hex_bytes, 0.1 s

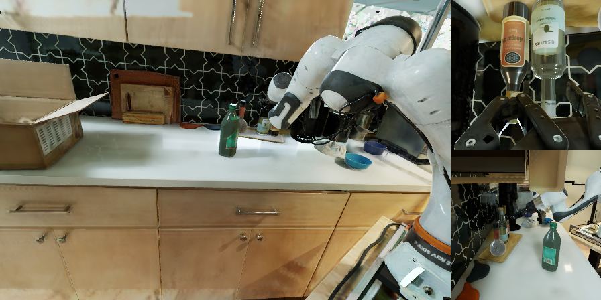R 274 254 1097, 15 51 85, -99 2 17, 54. Camera 445, 5 44 90, 99 -10 0

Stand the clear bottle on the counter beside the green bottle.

8008047FC80080080060B
